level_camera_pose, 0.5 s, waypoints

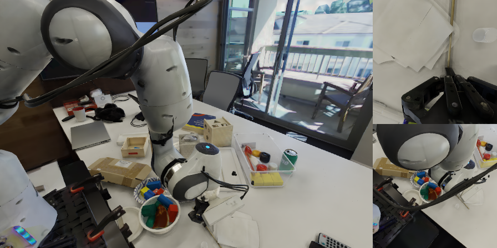R 54 640 432, 1 100 1, -87 1 -49, 4. Camera 655, -1 46 89, 100 2 0
R514660358501600501413501451004

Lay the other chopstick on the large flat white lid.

R515638373499600501407500462000
